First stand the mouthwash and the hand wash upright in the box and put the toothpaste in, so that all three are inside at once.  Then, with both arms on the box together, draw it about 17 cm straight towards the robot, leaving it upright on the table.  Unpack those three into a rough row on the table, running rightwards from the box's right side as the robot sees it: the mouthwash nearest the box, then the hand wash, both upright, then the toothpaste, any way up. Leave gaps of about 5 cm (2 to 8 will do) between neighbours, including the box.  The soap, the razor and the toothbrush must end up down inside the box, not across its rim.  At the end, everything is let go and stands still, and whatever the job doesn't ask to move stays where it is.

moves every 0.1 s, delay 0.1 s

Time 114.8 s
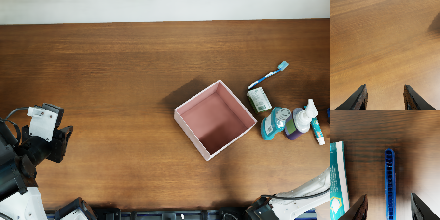C568 R646723328490590543599512498041 L435667307522567571595501469035

R498509502
R498510502
R498507501
R498504501
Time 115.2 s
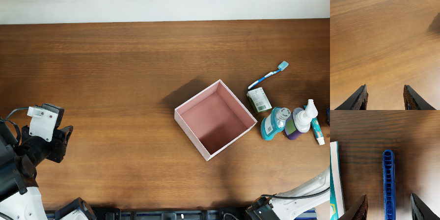C568 R646726329490590543599512498041 L435667307522567571595501469035

hold
hold
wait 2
R499501501499499500460
R499501500499499500460
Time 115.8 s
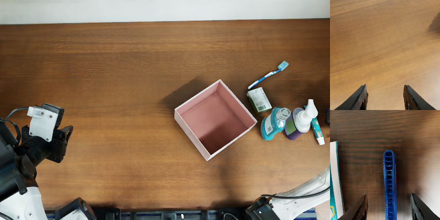C568 R646726329490590543599512498028 L435667307522567571595501469035

R501501499499499500485
R501501499499499500493
R501496499499499500493
R502491500500500499493
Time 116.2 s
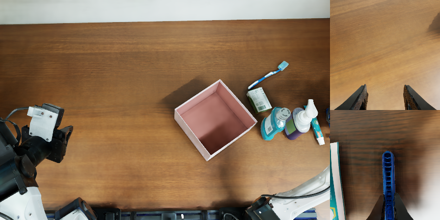C568 R645726329490590543599512498008 L435667307522567571595501469035

R503482500
R503473501
R505462502
R509452505503500495493
